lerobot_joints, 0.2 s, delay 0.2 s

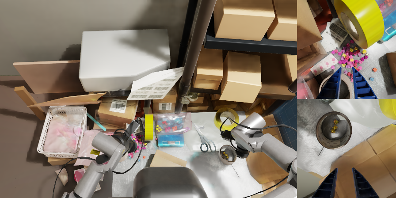R joints -56 -79 69 -93 109 -74 67, 344 -459 132, -2 -27 -96, 83 -54 14, 30. L joints -21 17 -20 -108 -159 -84 -86, 416 83 105, 40 -27 -87, -57 -82 -1, 21. Camera 0 25 1307, 47 -2 -88, -2 -100 2
{"right_j1.pos": -55.5, "right_j2.pos": -79.4, "right_j3.pos": 69.1, "right_j4.pos": -92.8, "right_j5.pos": 108.5, "right_j6.pos": -74.0, "right_j7.pos": 67.2, "right_grip.pos": 29, "left_j1.pos": -21.0, "left_j2.pos": 17.4, "left_j3.pos": -19.6, "left_j4.pos": -107.5, "left_j5.pos": -158.5, "left_j6.pos": -83.8, "left_j7.pos": -85.6, "left_grip.pos": 21}

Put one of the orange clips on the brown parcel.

{"right_j1.pos": -58.3, "right_j2.pos": -79.9, "right_j3.pos": 72.8, "right_j4.pos": -92.9, "right_j5.pos": 107.1, "right_j6.pos": -72.5, "right_j7.pos": 67.5, "right_grip.pos": 29, "left_j1.pos": -25.6, "left_j2.pos": 18.1, "left_j3.pos": -32.1, "left_j4.pos": -98.7, "left_j5.pos": -153.8, "left_j6.pos": -83.9, "left_j7.pos": -87.9, "left_grip.pos": 19}
